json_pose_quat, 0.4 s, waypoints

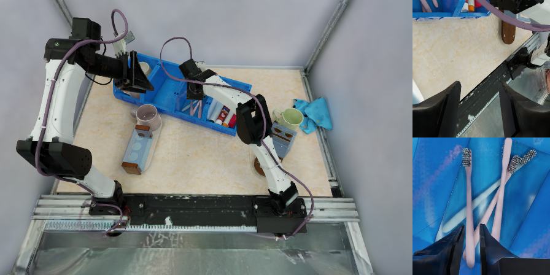R 482 31 79, 61 9 -79, 2 -99 -10, 19. L 296 168 342, 32 -74 -59, -36 -67 64, 45. Camera -184 -14 874, 49 -1 -87, 1 -100 2
{"right": {"position": [0.482, 0.031, 0.079], "rotation": [0.052, -0.946, 0.008, -0.321], "gripper": 0.019}, "left": {"position": [0.296, 0.168, 0.342], "rotation": [0.390, 0.886, -0.105, 0.227], "gripper": 0.045}}

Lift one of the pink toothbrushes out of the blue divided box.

{"right": {"position": [0.483, 0.041, 0.039], "rotation": [0.065, -0.949, -0.012, -0.307], "gripper": 0.018}, "left": {"position": [0.295, 0.167, 0.343], "rotation": [0.388, 0.887, -0.109, 0.227]}}
